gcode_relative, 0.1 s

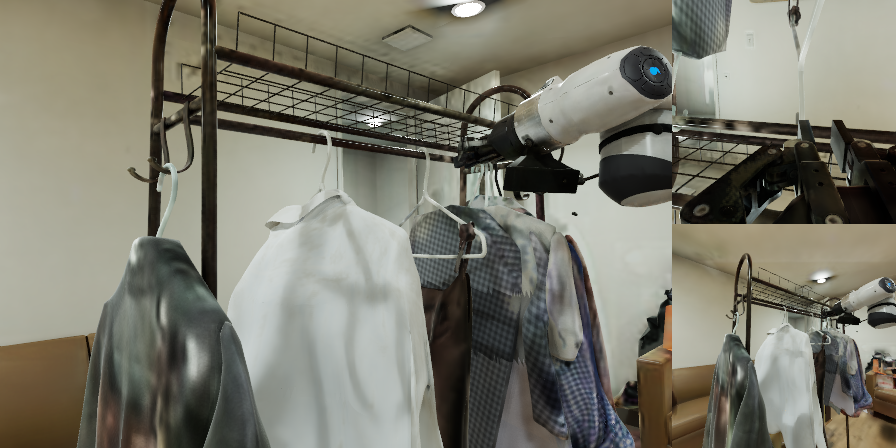R 672 -215 945, 87 -47 -14, 47 88 0, 20. Camera 335 580 803, 63 -77 4, -77 -64 -2

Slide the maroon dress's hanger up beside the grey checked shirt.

G91 G1 X8.1 Y-4.1 Z-0.5 A0.1 B0.0 C-0.4 S39.4
